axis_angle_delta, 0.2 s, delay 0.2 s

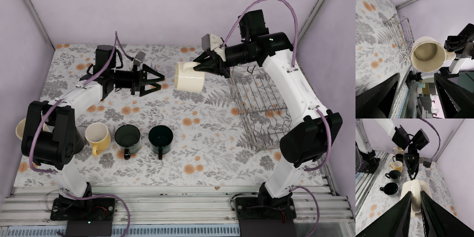R 353 -57 341, 12 87 -48, 97 0 23, 17. L 360 61 245, 5 -98 -17, -22 -18 96, 71. Camera -187 37 939, 51 -5 -86, -1 -100 4

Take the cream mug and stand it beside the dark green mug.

right position: -0.7 0.7 1.0; rotation: 0.79 0.04 0.61 5.0; gripper: 0.0
left position: 1.2 -3.8 -0.7; rotation: -0.42 0.14 0.90 2.4; gripper: 7.1
